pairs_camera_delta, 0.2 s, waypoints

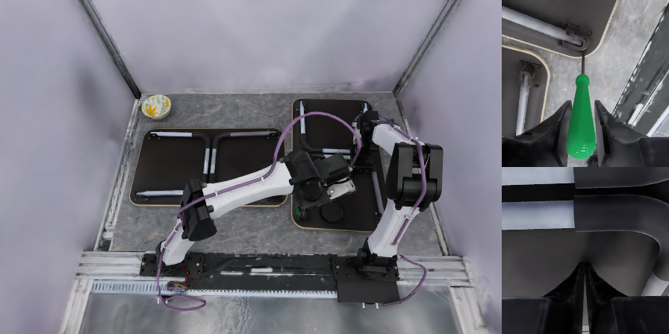R 386 22 1019, 3 41 91, 100 7 -6, 0. L 158 111 813, 32 37 87, 26 85 -45, 22. Camera 944, -3 -47 -88

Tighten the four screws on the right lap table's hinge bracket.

R: position x=+1 y=+9 z=+16 rotation rx=-1.1 ry=+0.1 rz=+0.0 | L: position x=-1 y=-2 z=+2 rotation rx=+1.0 ry=+10.9 rz=+21.4 grip=-22
